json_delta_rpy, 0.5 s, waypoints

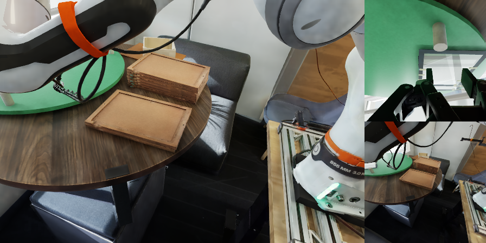R 844 230 112, 55 -35 -76, 53 85 0, 44. Camera 295 485 391, 21 -74 -65, -93 -36 12

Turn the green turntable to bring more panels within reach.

{"arm": {"position": {"x": 0.5, "y": -0.2, "z": -0.6}, "rotation": {"roll": 0.1, "pitch": 0.0, "yaw": 0.0}, "grip": 0.50}}
